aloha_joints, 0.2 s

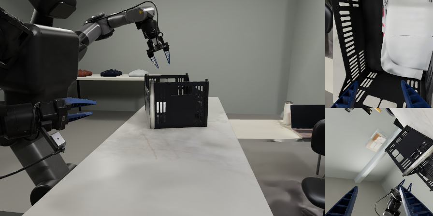R joints 114 -126 -41 -133 -70 -75 19, 262 -173 180, 74 67 3, -49 57 -66, 60. L joints 28 117 50 -94 -76 -81 -31, 401 454 297, 35 12 -93, -90 -25 -37, 59. Camera 590 -854 337, -14 97 -21, 99 15 0
[0.497, 2.039, 0.876, -1.646, -1.320, -1.412, -0.549, 0.59, 1.997, -2.197, -0.715, -2.321, -1.218, -1.306, 0.324, 0.59]

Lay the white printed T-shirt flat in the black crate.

[0.466, 2.026, 0.898, -1.642, -1.325, -1.427, -0.545, 0.60, 1.997, -2.197, -0.715, -2.321, -1.218, -1.306, 0.324, 0.59]
